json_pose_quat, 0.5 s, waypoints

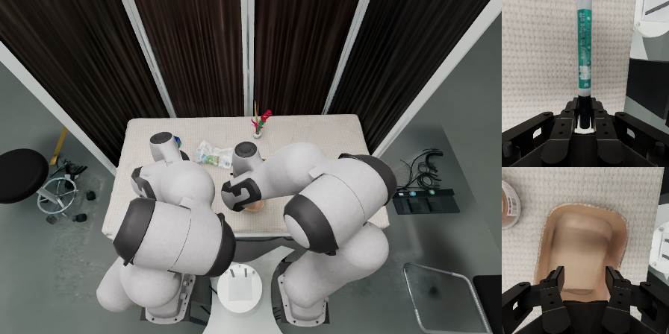R 319 -26 96, -1 2 -100, -100 -4 1, 49. L 297 233 107, -19 0 -98, -98 -6 19, 14. Camera -129 -46 1130, 48 0 -87, 1 -100 1
{"right": {"position": [0.319, -0.026, 0.096], "rotation": [0.001, -0.723, 0.691, 0.011], "gripper": 0.049}, "left": {"position": [0.297, 0.233, 0.107], "rotation": [0.068, 0.723, -0.684, -0.070], "gripper": 0.014}}

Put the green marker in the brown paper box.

{"right": {"position": [0.324, -0.029, 0.101], "rotation": [-0.001, -0.721, 0.693, 0.002]}, "left": {"position": [0.296, 0.233, 0.107], "rotation": [0.070, 0.721, -0.686, -0.069], "gripper": 0.000}}
